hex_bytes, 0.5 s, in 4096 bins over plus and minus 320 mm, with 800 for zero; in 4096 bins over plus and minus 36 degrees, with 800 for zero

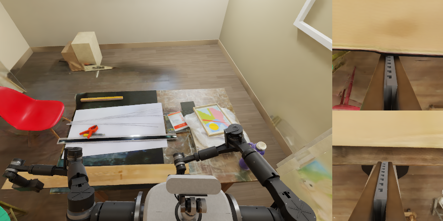R 95 1213 363, 0 100 -1, 100 0 4, 0. L -868 1229 329, 0 100 -1, 100 0 6, 0. Camera 1237, 1 76 65, 100 -1 0

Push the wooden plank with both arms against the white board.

8517FF82A7FF8087F8FFF8047FF7FE80080081BFFF
